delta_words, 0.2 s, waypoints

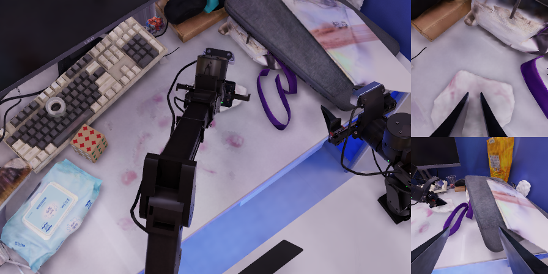R 300 1008 539, -50 27 82, 86 5 51, 88. L 28 1099 625, 13 77 62, 98 0 -21, 17. Camera 1122, 0 91 41, 100 0 0

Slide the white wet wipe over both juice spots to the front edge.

R right 0 L right 2 down 29 tipaway 0
